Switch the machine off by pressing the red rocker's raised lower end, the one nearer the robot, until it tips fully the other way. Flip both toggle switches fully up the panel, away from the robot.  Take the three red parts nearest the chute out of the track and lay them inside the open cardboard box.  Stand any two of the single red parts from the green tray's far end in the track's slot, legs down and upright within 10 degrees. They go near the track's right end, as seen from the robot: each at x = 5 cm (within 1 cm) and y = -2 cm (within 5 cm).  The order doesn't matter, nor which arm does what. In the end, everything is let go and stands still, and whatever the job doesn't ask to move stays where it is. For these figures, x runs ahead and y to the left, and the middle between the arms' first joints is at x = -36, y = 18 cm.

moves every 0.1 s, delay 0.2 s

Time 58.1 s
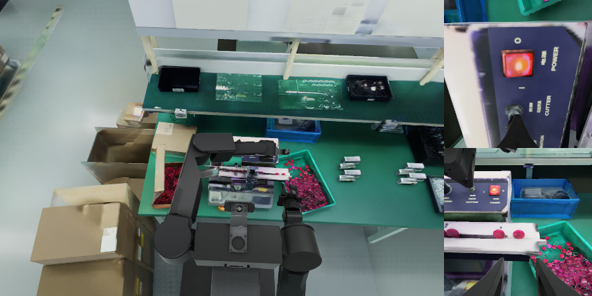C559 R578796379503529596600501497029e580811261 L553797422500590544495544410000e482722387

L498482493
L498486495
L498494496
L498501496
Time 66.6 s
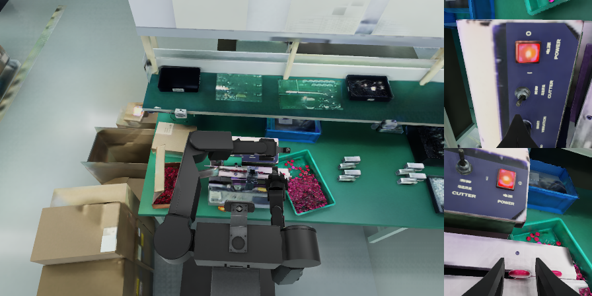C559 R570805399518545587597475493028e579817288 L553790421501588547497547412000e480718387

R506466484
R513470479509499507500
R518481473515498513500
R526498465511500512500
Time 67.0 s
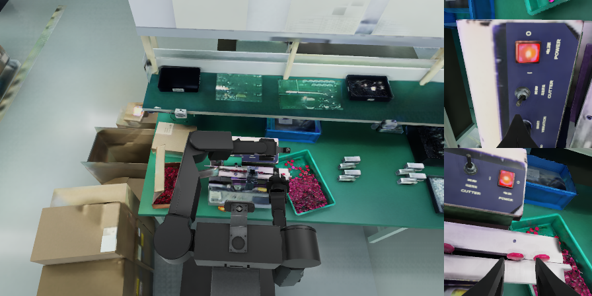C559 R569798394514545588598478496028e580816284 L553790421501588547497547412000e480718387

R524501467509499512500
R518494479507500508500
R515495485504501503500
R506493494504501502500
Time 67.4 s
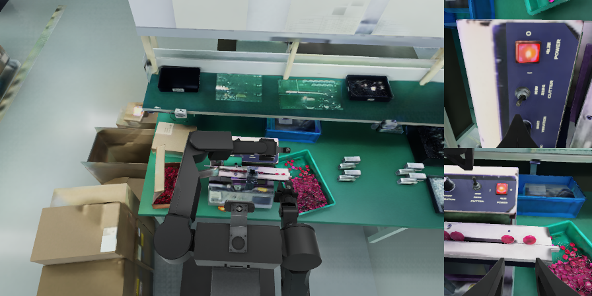C559 R574797384502533594600498499028e586812268 L553790421501588547497547412000e480718387

R505495496
R503494498
R503494498
R503494498
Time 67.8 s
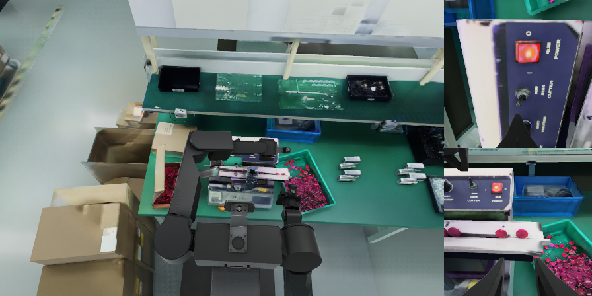C559 R577797380501530595600502498028e588809262 L553790421501588547497547412000e480718387

R502496498
R501498499
hold
hold
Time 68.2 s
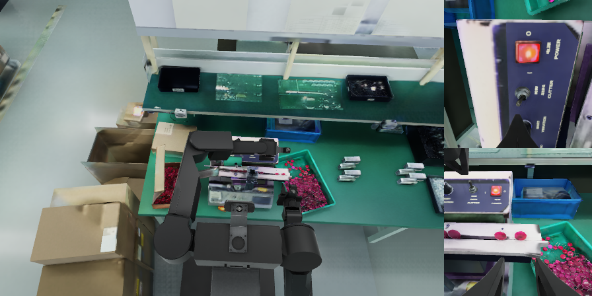C559 R577796380502529596600501498028e588809262 L553790421501588547497547412000e480718387

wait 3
L483499496500500500517
L466498491500500500517
L449496485493501501514
L446495478487502502500
L455490476482502502500
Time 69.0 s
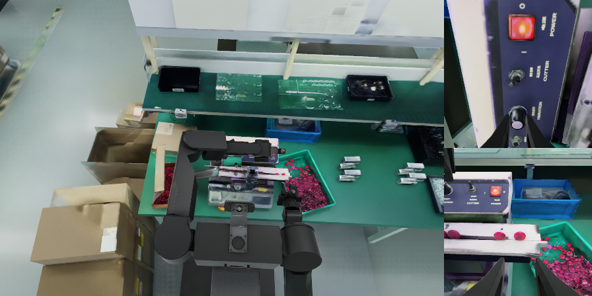C559 R577796380502529596600501498028e588809262 L544791419500590544497544410016e471718388

L463488475479502503500
L475495482484501503500e487480495
L483503485487500503500e498482497
L484510487491500506500
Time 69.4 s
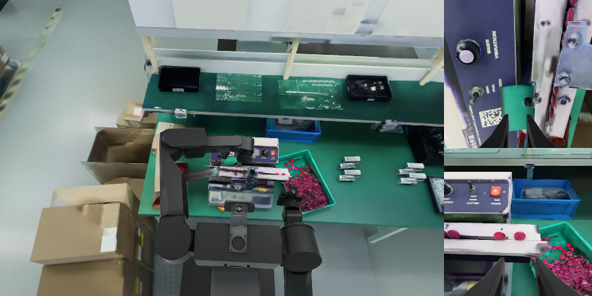C559 R577796380502529596600501498028e588809262 L526790409497598517495517402016e455715388

L491517486492499505500
L493518486493499504500e509497501
L495516488494500503500e511494500
L496506496498501503500
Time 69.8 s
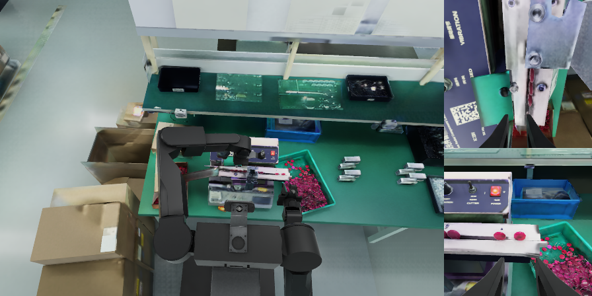C559 R577796380502529596600501497028e588809262 L521791404492600506494506400016e454712387

L502497500
L503496502
L503497501
L503497501
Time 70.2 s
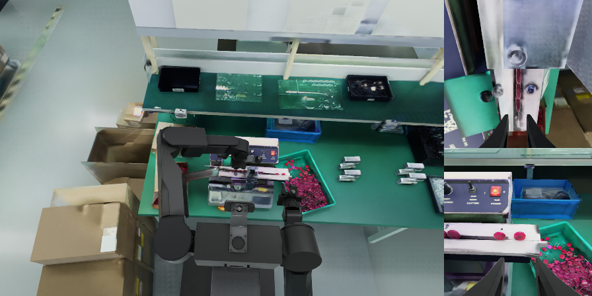C559 R577796380502529596600501497028e588809262 L518797401489599500495499400016e455712387

L503497501
L503497501
L502499500
hold
hold
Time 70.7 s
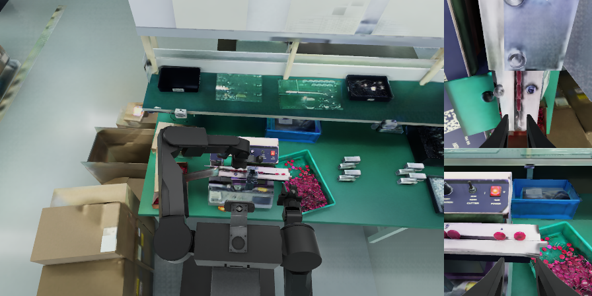C559 R577796380502529596600501497028e588809262 L519796401489599500494500400016e456711387

hold
L500510499500500501500
L500520499
L499526498500500503500
L495529498499499504500
L495521500
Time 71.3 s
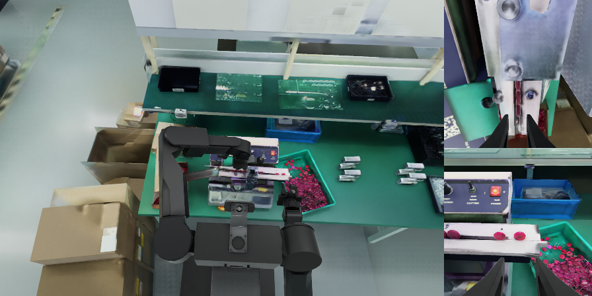C559 R577796380502529596600501497028e588809262 L520798400490599501493500400016e457712388

L496513502
L497507503
L497506502
L497506501500500501495
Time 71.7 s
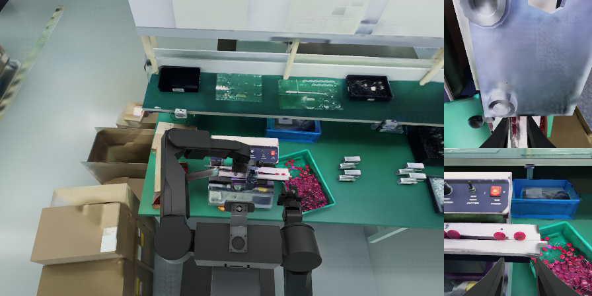C559 R577796380502529596600501497028e588809262 L520804399487599500493499400016e459716388

L498506501500500501495
L498506501500500501495
L498506501500499500495
L498504500500499500495
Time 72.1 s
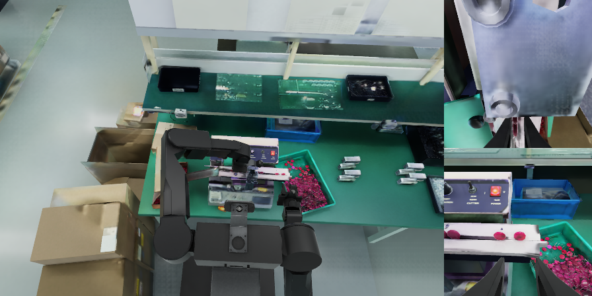C559 R577796380502529596600501497028e588809262 L519804400487599500493500400011e459716388

L498502500500500500495
L498502500
L498502500
L499502500
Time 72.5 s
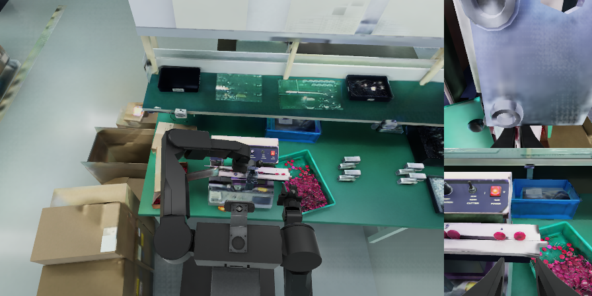C559 R577796380502529596600501497028e588809262 L519805400487599500493500400004e459717388

L499502499500500500507
L499502499
L499502499
L499502499
L499502499
L499502499
L499502499
L499502499
L499502499
L499502499
hold
L499502499
L499502499
L500495499
L500489499
L502483499500500499500
L504479501500500497500
L503476501
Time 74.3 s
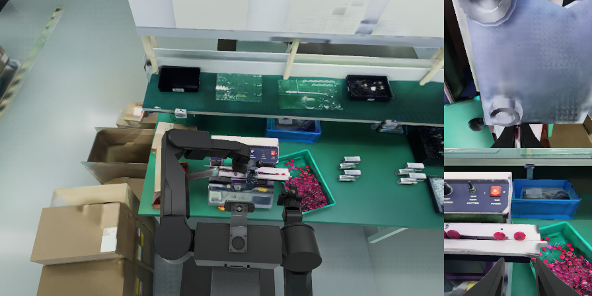C559 R577796380502529596600501497028e588809262 L519805400486599501493500400004e459716388

L503474501
L503474501
L502475500
L498476484509501498500e492472493
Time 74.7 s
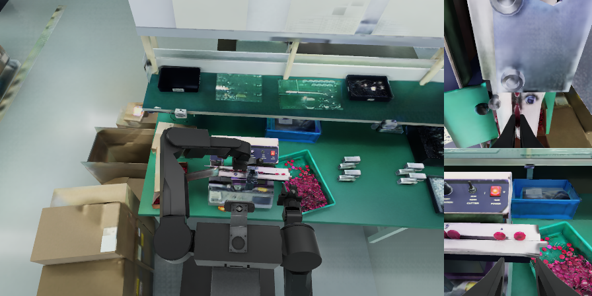C559 R577796380502529596600501497028e588809262 L519800400487599500494499400004e458714388

L495477468516502497500e488468491
L474486456516507498500
L458502456513506496500
L442513463509502496500
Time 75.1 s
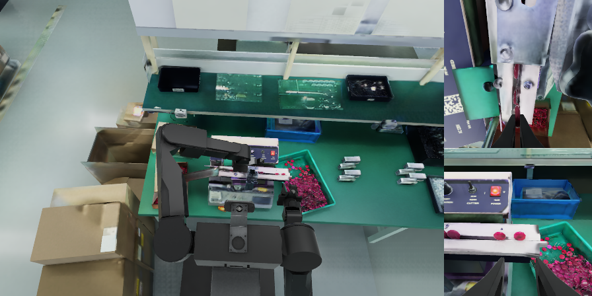C559 R577796380502529596600501497028e588809262 L519792396491598517496517402004e454706386

L443515467507501496500e436525486
L447521471506501497500e436539484
L449530472504500495500
L453531482506500497500
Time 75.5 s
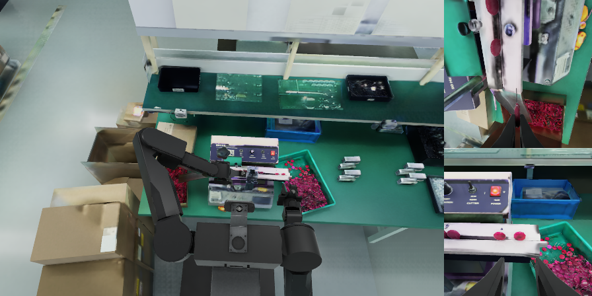C559 R577796380502529596600501497028e588809262 L498796389498593537496537407004e435709382

L454534487506499500500e452540473
L456538492506499501500e452546468
L453545491504496499500
L454539503508497500500
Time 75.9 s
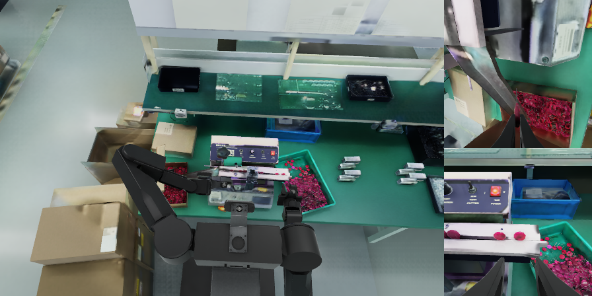C559 R577796380502529596600501497028e588809262 L480810384502587548495549413004e415725374

L452539506508497502500e468528465
L450543502506497502500e468532460
L448545501506495501500
L453541513507496502500
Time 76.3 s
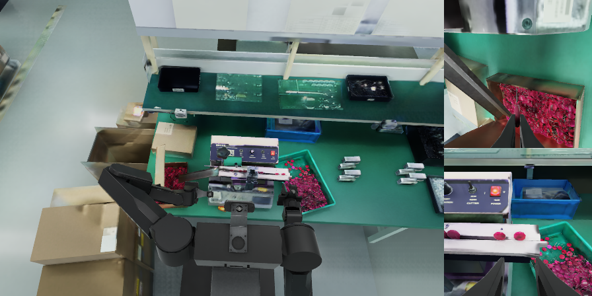C559 R577796380502529596600501497028e588809262 L464827383505582557495557418004e401740363

L458542519505497502500e491523479
L462543521503498503500e494526481
L461543519501495502500
L467531524503496503500
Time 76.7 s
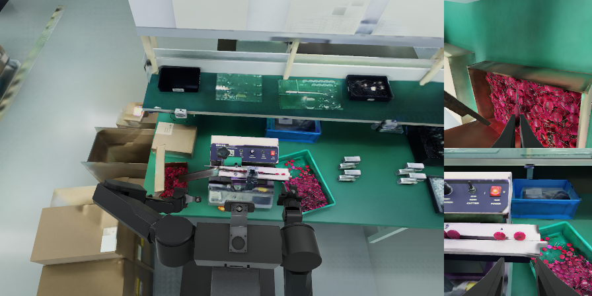C559 R577796380502529596600501497028e588809262 L450845386506578562496562422004e395750353

L478524525503497502500
L493517519e505515499
L496514513e503513496
L496505509501498500515
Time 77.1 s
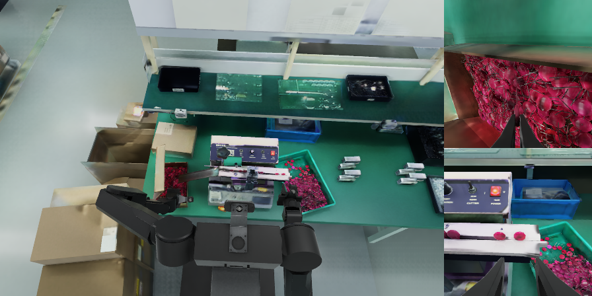C559 R577796380502529596600501497028e588809262 L439858391502578563497563422004e396757350

L498498510502499500515
L503494510502500499510
L502495508
L502495509
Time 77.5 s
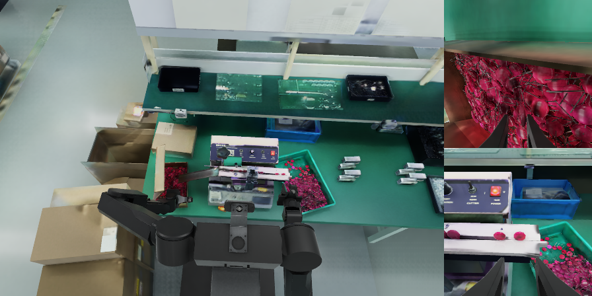C559 R577796380502529596600501497028e588809262 L438862392501578563497563422017e396760349

L502495509
L502496507
L502498504
L501498504
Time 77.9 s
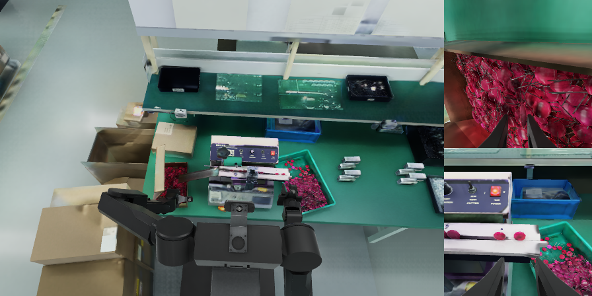C559 R577796380502529596600501497028e588809262 L438861392502578563497563422017e396760349

L500498503
L500498503
L500499502
hold
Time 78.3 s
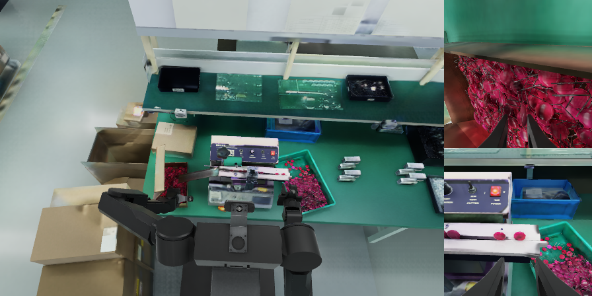C559 R577796380502529596600501497028e588809262 L438861393502577563497563423017e396760349

hold
hold
L506485495498500500500
L514470491496500500500
L526452488496501497500
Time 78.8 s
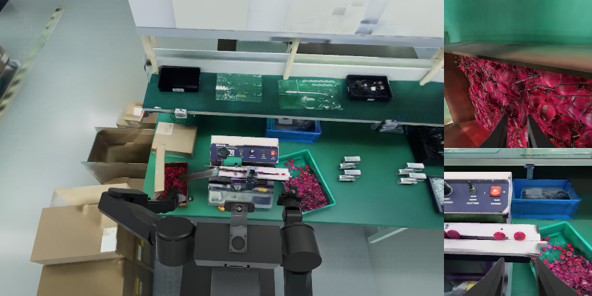C559 R577796380502529596600501497028e588809262 L439861393502577563497564423017e396760349

L529447482494501496500
L534448482494501496500
L539448485494502496500e492481495
L545452488494502496500e498488502
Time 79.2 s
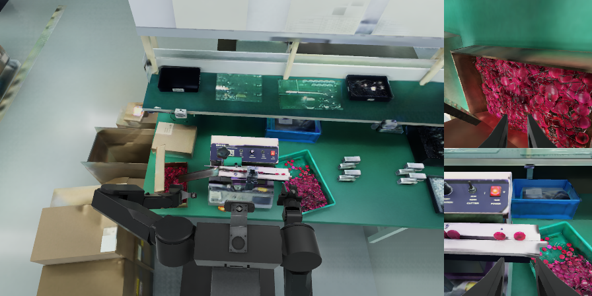C559 R577796380502529596600501497028e588809262 L444845390498582557497557418017e393750349

L546453491494502496500
L549456494494503497500
L556455498495503496500
L556458496494503496500
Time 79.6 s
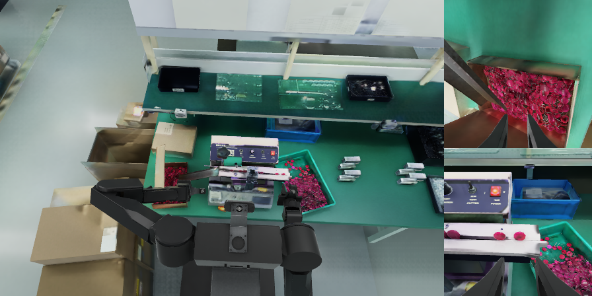C559 R577796380502529596600501497028e588809262 L455830386497587549498549413017e392745350

L552459496495504497500
L551460497495503498500
L551461497494503498500
L554465500494504497500
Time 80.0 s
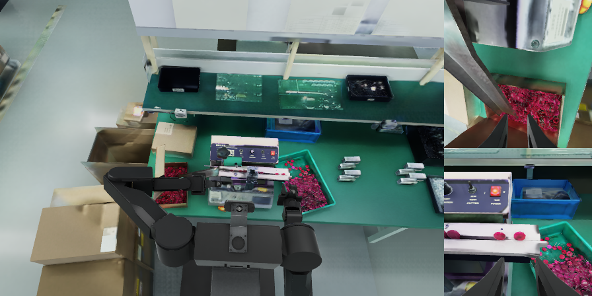C559 R577796380502529596600501497028e588809262 L474814386498592540499540408017e401742362

L553469503495504497500
L554477507494503497500e547478533
L553483513493501497500e549474530
L548484518495502499500
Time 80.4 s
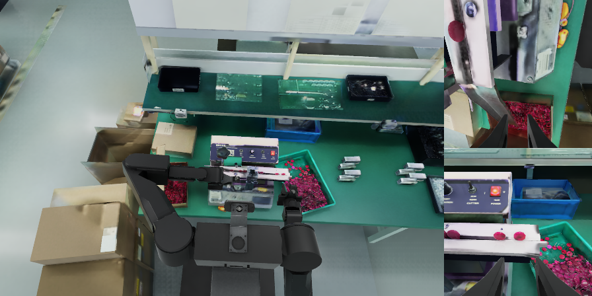C559 R577796380502529596600501497028e588809262 L498799384503596528496528404017e419738376

L545490515493501498500
L534498517491500498500
L525501522491499498500e528479509
L510506527490497500500e520475506
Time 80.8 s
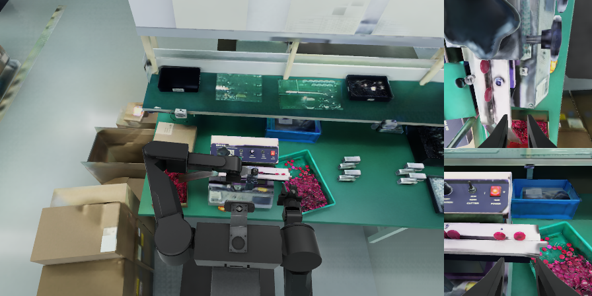C559 R577796380502529596600501497028e588809262 L518793387506598517492518402017e437730385

L499507534493498503500
L498512525492497501500
L498514517492497501500
L499510506495499500500e508495502
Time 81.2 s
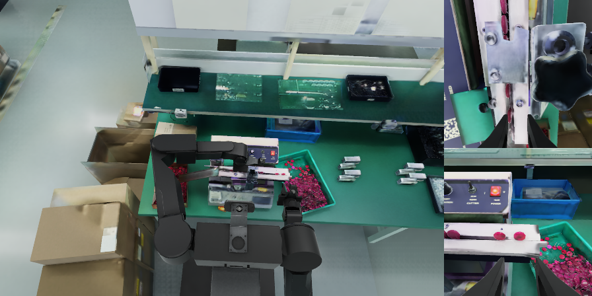C559 R577796380502529596600501497028e588809262 L525792396509599506491507401017e444724387

L500508502e506493501
L496504499
L498501499
L499502498
